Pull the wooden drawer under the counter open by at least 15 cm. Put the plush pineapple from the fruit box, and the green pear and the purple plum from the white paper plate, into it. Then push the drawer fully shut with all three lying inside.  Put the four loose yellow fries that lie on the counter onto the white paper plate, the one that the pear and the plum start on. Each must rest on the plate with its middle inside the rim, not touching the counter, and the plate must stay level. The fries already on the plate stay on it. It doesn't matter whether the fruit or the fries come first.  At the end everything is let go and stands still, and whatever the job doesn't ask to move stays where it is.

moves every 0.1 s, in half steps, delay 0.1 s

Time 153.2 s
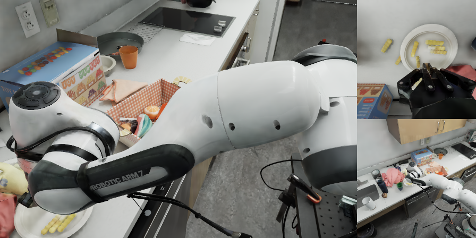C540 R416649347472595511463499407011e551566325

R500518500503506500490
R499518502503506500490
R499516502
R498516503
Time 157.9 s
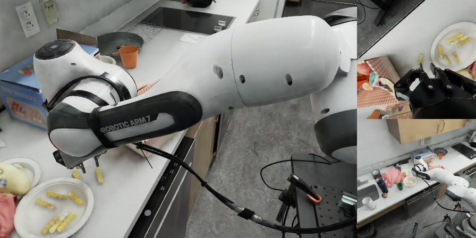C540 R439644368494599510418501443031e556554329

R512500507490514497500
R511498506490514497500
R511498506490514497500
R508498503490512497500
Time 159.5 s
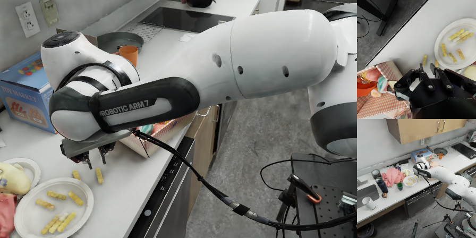C540 R443643370498600504412500452031e556553331

R496506502
R496506502
R496532502
R496556502
R496566502
R492566504
R489550504
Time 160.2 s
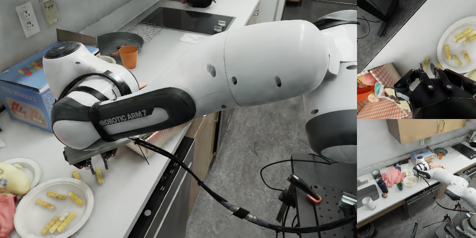C540 R443650370500600504412502453031e555556331

R486534505504498505500
R488520503502498507500
R486514502502498507500
R489510502501498506500
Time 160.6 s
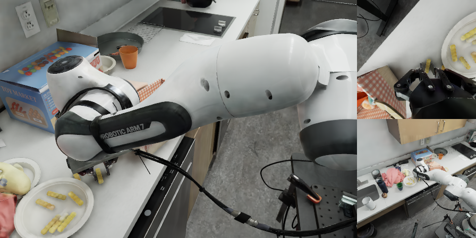C540 R443656370501600505412503453031e553559331

R490510500
R490508500
R490510500
R490510500501498506468
R490510500501498506468
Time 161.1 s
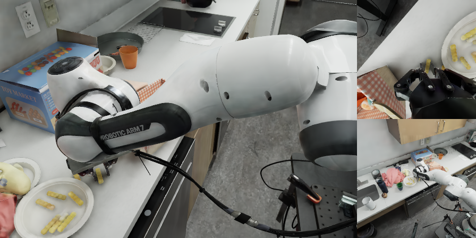C540 R443656370500600505412503453030e553559331

R492510501501498506470
R493510502502498504479
R498510503500498503488
R500510503502500501488
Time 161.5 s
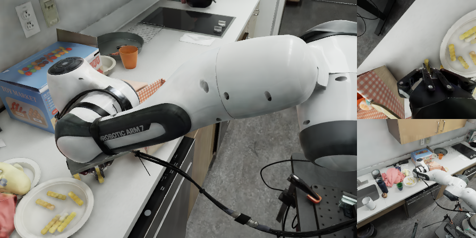C540 R442656370499600505412501453012e553559331

R503510502500500500488
R504510501
R504510501
R504510501
R504510501
R505470504
R505428506497500498490
R505428506
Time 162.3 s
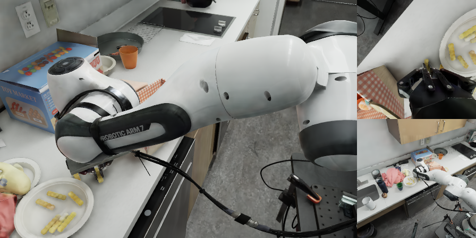C540 R441656371498600505412501453011e553559331

R508434503
R513450500
R515466496
R515474496502498494490
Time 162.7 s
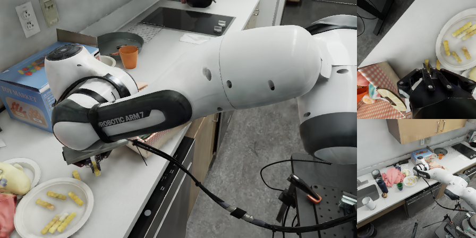C540 R440650372497600504412499453011e554558332

R515476496502498494490
R514476498
R511480498
R507486500
